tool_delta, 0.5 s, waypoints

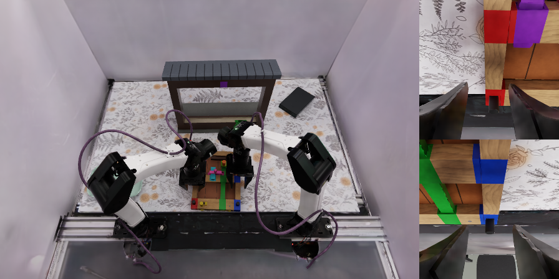R 90 884 330, -2 97 -25, 100 1 -5, 47. L -85 896 324, -2 100 6, 100 2 -5, 45. Camera 949, -2 86 51, 100 2 0

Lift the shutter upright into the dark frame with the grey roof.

R501501502500500500501 L502505529498502500501
